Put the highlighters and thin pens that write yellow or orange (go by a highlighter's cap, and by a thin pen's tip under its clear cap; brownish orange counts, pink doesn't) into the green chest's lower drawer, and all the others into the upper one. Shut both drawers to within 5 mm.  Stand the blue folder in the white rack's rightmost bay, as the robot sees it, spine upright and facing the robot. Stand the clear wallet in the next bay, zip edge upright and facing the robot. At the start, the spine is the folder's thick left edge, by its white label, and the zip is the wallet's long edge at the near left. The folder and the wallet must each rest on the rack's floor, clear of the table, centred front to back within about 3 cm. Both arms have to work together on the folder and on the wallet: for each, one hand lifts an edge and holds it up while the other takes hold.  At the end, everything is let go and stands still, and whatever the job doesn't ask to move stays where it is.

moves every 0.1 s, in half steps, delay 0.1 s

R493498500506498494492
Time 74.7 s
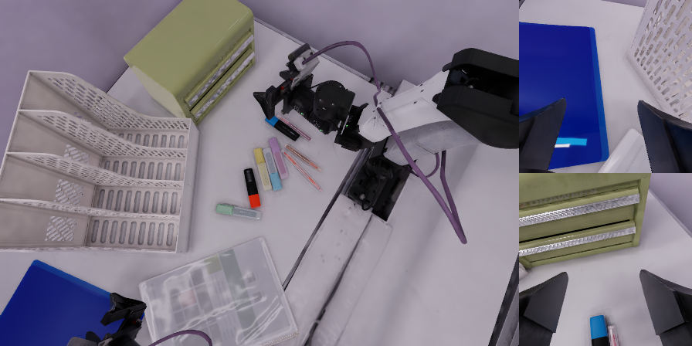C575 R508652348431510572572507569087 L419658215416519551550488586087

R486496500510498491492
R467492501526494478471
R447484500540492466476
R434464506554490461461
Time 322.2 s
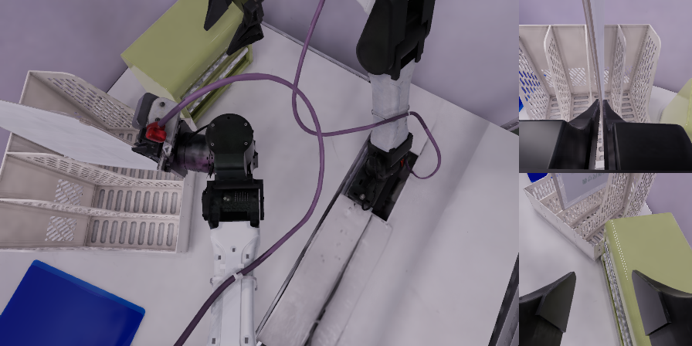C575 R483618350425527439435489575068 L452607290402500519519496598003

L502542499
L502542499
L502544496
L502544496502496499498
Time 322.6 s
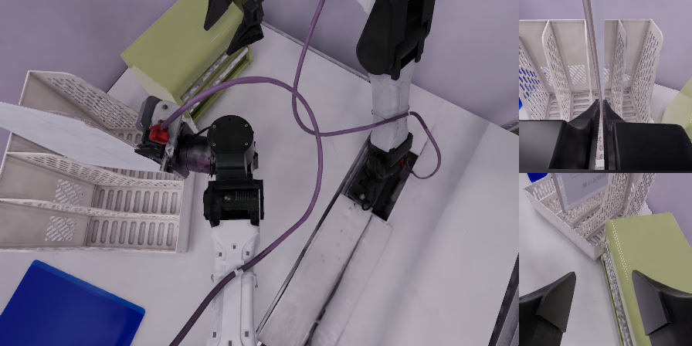C575 R483618350425527439435489575068 L452610290402501519519496598003

L501542494
L501542494
L502542492
L502542492
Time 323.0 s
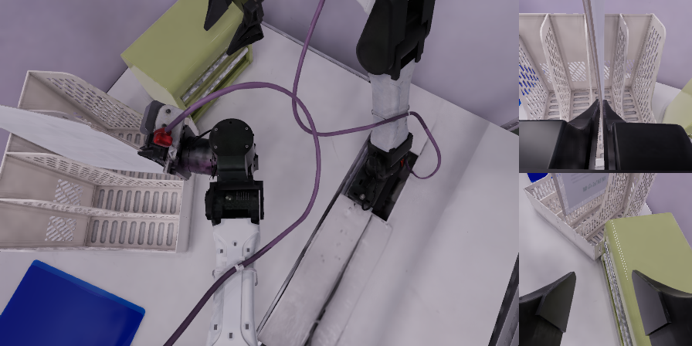C575 R483618350425527439435489575068 L452613290402501518518496598003

L502542492501496497498
L504542492
L504542492
L503546491
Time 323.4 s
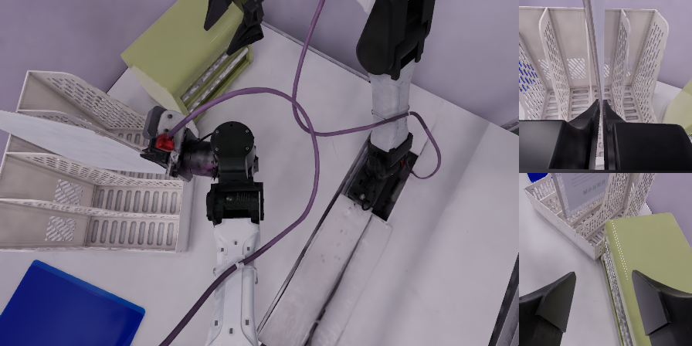C575 R483618350425527439435489575068 L452615290402501518518494598003

L502550489496496498498
L505550489
L503546491
L504546488499496498498
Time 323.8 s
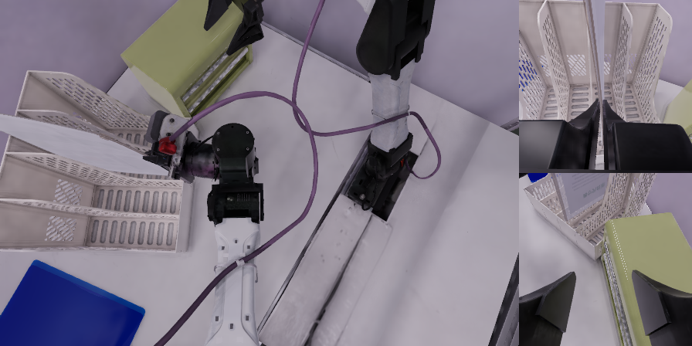C575 R483618350425527439435489575068 L452618290401502517517494598003

L504548488
L505546489
L505544489
L505542489501496497498
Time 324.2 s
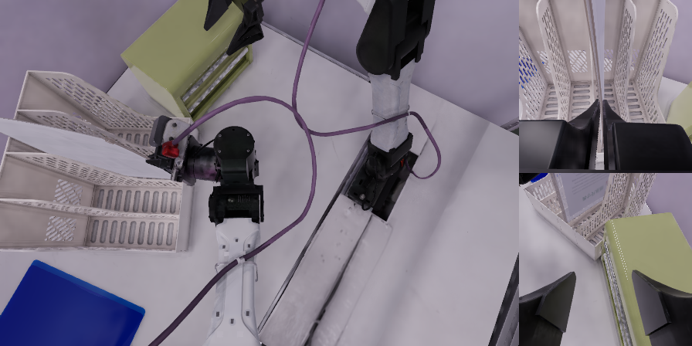C575 R483618350425527439435489575068 L452622289401502517516495599003

L505542489
L505544489
L504546488
L505550487496494498498
